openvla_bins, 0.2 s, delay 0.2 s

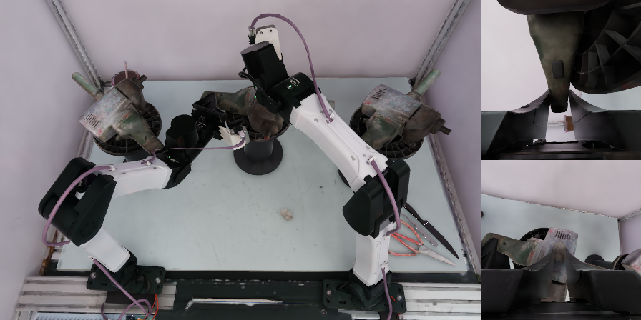R 77 -191 882, 6 -48 88, 98 -16 -15, 24. L -69 -156 955, 53 -70 47, 15 63 76, 39. Camera 967, -4 -52 -85

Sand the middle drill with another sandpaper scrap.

130 124 133 125 129 130 0 128 128 128 128 128 128 0
